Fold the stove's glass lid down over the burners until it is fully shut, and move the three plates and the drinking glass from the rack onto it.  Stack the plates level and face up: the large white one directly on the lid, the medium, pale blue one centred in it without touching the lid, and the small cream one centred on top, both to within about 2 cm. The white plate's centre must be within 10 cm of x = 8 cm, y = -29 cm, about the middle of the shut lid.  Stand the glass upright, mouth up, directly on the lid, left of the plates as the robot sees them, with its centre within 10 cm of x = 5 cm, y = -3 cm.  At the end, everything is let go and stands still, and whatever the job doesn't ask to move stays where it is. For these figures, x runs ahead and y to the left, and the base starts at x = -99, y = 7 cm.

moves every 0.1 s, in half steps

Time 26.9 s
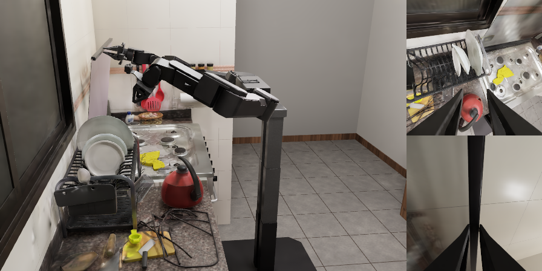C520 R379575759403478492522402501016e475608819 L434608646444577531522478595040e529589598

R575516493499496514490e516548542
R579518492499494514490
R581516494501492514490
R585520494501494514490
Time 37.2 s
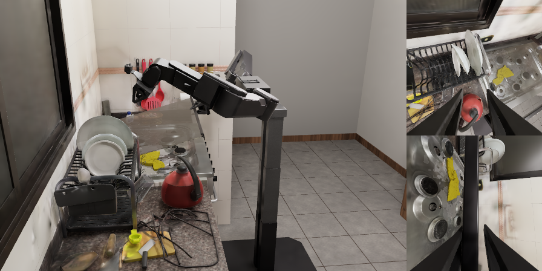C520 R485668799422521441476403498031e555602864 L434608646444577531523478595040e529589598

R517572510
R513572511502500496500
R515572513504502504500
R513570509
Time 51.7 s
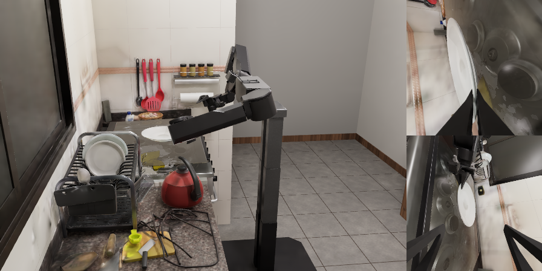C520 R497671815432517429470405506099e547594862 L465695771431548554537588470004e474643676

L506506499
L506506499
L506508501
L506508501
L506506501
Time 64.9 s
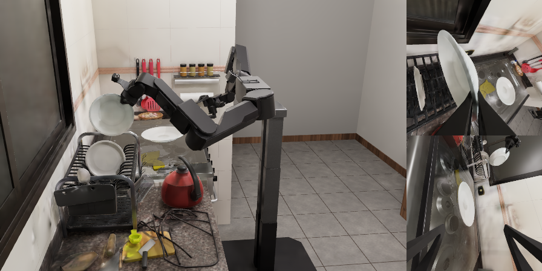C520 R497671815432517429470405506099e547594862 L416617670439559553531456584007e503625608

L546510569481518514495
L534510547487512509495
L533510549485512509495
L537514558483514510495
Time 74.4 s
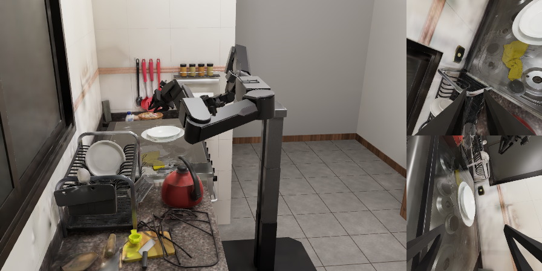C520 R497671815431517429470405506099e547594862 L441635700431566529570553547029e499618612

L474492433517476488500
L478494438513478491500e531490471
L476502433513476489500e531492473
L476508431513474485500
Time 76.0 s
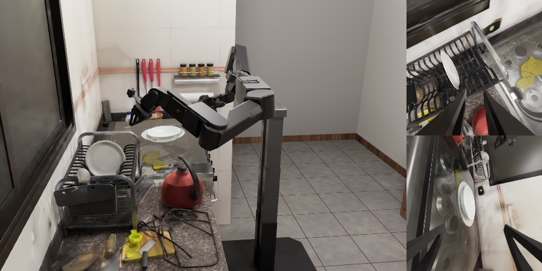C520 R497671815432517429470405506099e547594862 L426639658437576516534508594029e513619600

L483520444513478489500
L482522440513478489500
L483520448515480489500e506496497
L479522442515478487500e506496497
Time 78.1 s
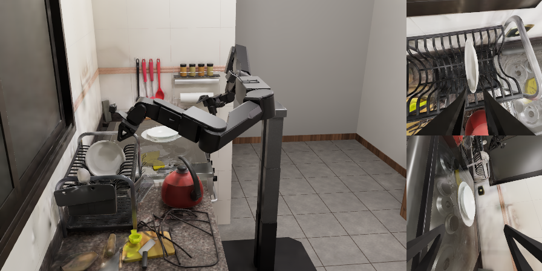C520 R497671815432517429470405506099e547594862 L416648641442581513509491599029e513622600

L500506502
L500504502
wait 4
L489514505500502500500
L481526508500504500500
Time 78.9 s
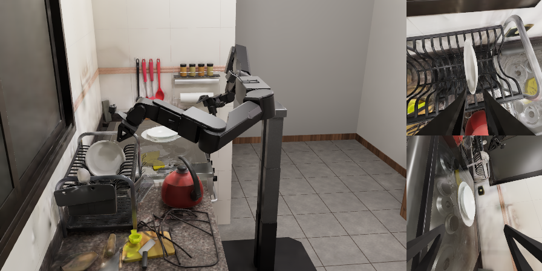C520 R497671815432517429470405506099e547594862 L415649642442580514510490599029e512622601

L477536508
L478536504498502498500
L478532498
L480530500
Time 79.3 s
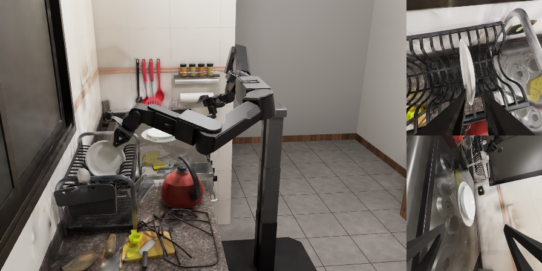C520 R497671815432517429470405506099e547594862 L411656644443581515512490599029e508624603

L484526498
L488520497
L492508495500498500471
L497502494500498500471
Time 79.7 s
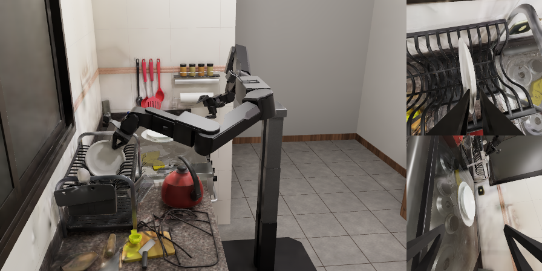C520 R497671815432517429470405506099e547594862 L409659643444581515511490599010e507625604

L498500496498498502484
hold
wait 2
L500484502
L500466502
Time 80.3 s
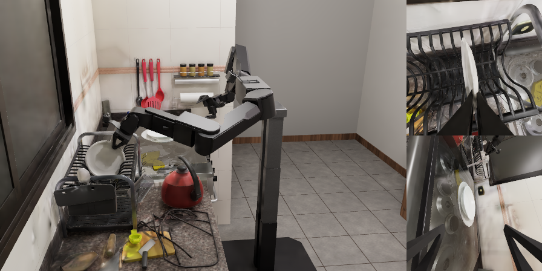C520 R497671815432517429470405506099e547594862 L409659643444582514511490599004e507625604

L498450502
L496436504
L494412503
L494394501501500506497
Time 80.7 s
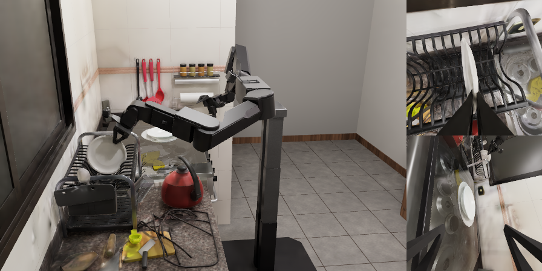C520 R497671815432517429470405506099e547594862 L410651643446583513512492599004e506621605

L492380499503500506497
L492374495503498506497
L490376495503498508497
L492380497503498508497
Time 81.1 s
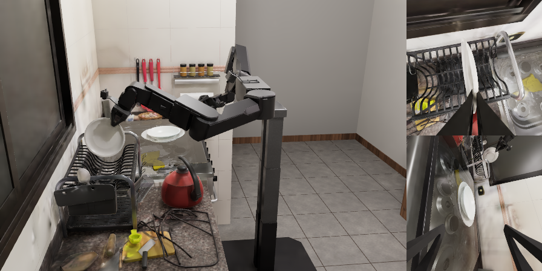C520 R497671815432517429470405506099e547594862 L410632643446583513512492599004e505613607

L494420497503498506497
L494456495503498506497
L498482496
L498486496
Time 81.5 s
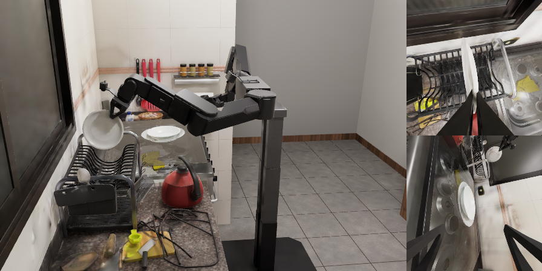C520 R497671815432517429470405506099e547594862 L409626643445582513511492599004e505609608

L500486496
L500486496
L500486496
L500488496
L500490496
L500494498
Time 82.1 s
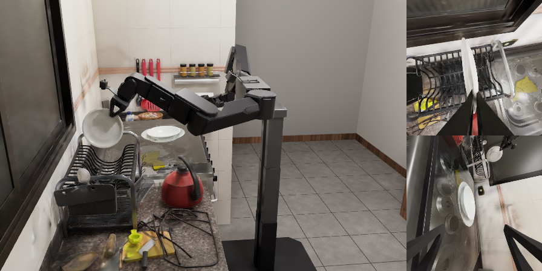C520 R497671815432517429470405506099e547594862 L409624643444582514511491599004e505609608

hold
hold
hold
L510502521496506504497
L520500542493510507497
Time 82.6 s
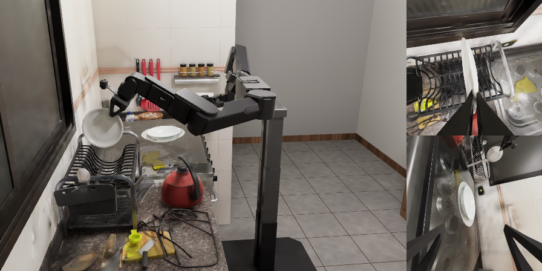C520 R497671815432517429470405506099e547594862 L409624645443581514512491599004e505609608

L532500567489516509497
L537506578487520511497e508492497
L539508578487520513497e508488497
L532510547487514505497
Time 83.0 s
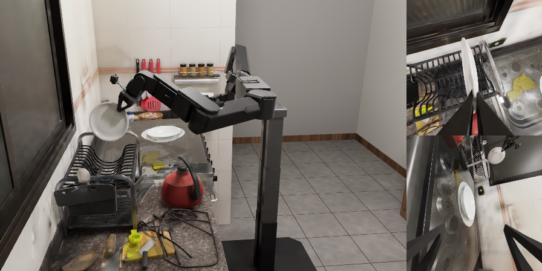C520 R497671815432517429470405506099e547594862 L415623657439578515522498598004e506607607

L531510551489514505497
L533506557489514509497
L541506578485520513497
L530508559487516509497
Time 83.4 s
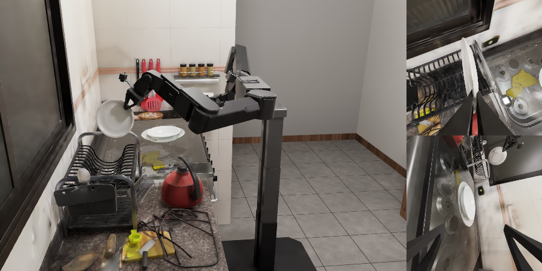C520 R497671815432517429470405506099e547594862 L420623666436575515529505596004e505606608

L530506561489516509497e495484510
L531506571489516511497e490480515
L542504586485522511497
L533514570487518505497
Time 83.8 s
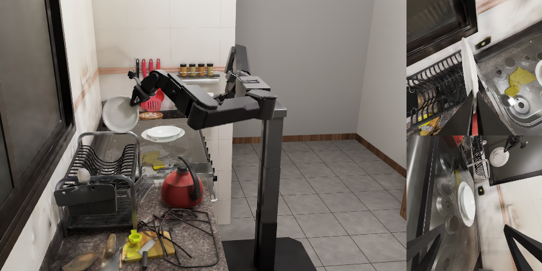C520 R497671815432517429470405506099e547594862 L424622677432572516536513592004e504604610

L530514563487518509497
L530512565487518513497
L538516582485522513498
L532514567489520509497
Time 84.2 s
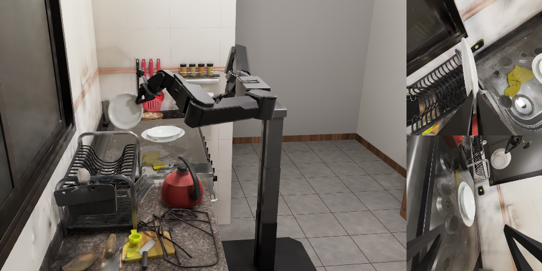C520 R497671815432517429470405506099e547594862 L429623688429568518543522587004e501603613

L532516563487520511497
L530520563485520513497
L535524574485524513497
L538528584483528514497
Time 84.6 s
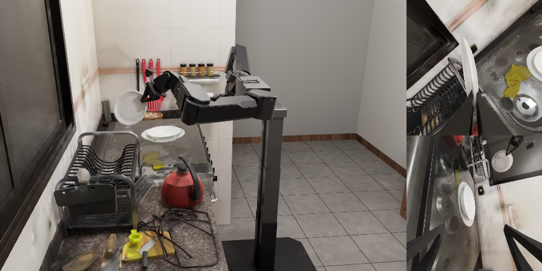C520 R497671815432517429470405506099e547594862 L433624698425562521550534580004e497602617

L539532578482528516497
L532528563485522513497
L534532566483524512497
L531534569480528516497
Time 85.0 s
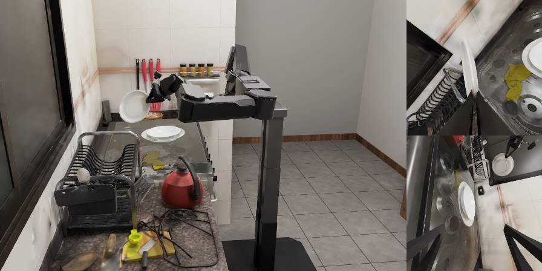C520 R497671815432517429470405506099e547594862 L436628709421556525556548568004e493601623

L531532557485524511497
L531534557485524511497
L528536563482526518497
L527534553487520511497
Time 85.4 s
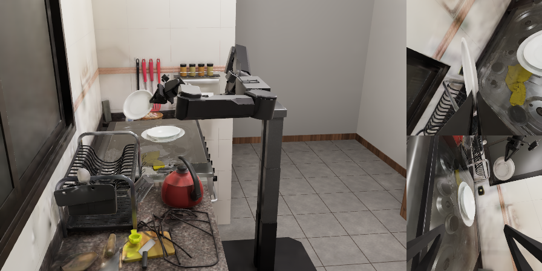C520 R497671815432517429470405506099e547594862 L440631720419550532559560554004e489600629

L533542555485524509497e477518532
L529544557480528516497e475520534
L522540542487518507497
L527552551485522505497
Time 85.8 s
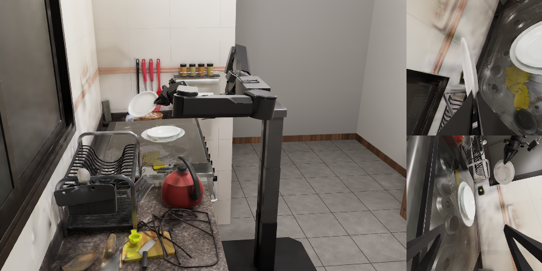C520 R497671815432517429470405506099e547594862 L443635729420545538559571539004e485601635

L525552555483526514497
L528554567478530518497
L531562573476532516497
L524556567478528518497
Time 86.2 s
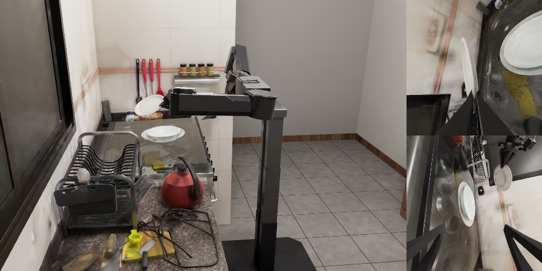C520 R497671815432517429470405506099e547594862 L448642741423540549553583516004e481601644

L516558560478526516497e477522552
L518554562480528516497e477524552
L518556562482526516497
L518558562480524518497
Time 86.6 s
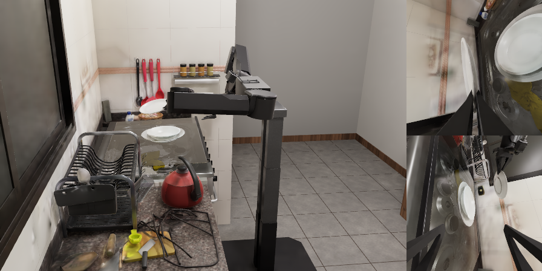C520 R497671815432517429470405506099e547594862 L452649754427536559541591495004e478602654

L518562562478524516497
L512546541485516511497
L509548535489514509497
L510558541489516511497
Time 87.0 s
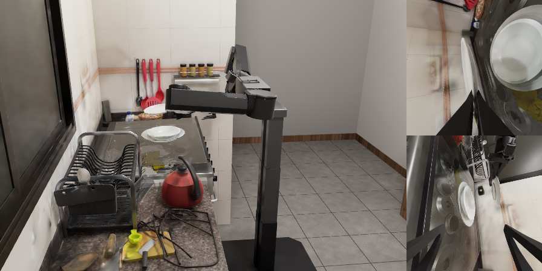C520 R497671815432517429470405506099e547594862 L454655763432534565530594482004e475604664

L510570547487516511497e485546547
L514582544489512505497e484568541
L505586529496504500497
L500582524
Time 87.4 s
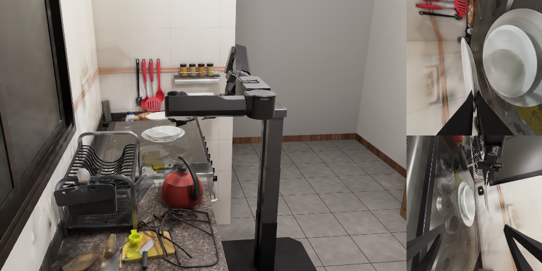C520 R497671815432517429470405506099e547594862 L455668770435535567524594474004e473613671

L502560518496502500497
L505554515e497564506
L505548513e498568498
L501546510505496494497
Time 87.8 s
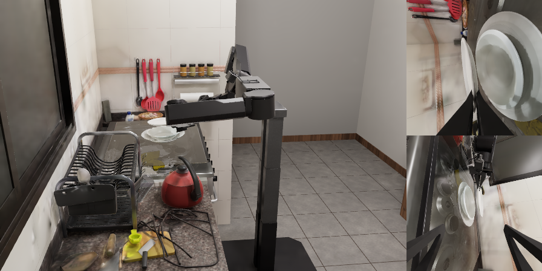C520 R497671815432517429470405506099e547594862 L456677773436536568523593472004e472622673

L501542506
L502526504
L505524507e502538496
L510526505e503542494
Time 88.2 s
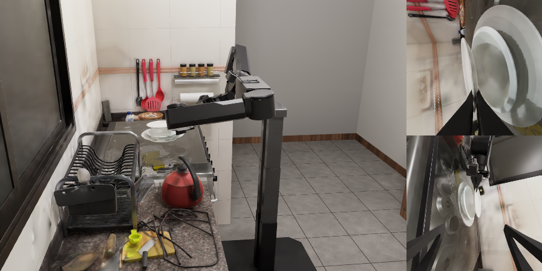C520 R497671815432517429470405506099e547594862 L455680773435536567522593472004e472626673

L508530503503500494497
L504526500
L500524498
L502526498
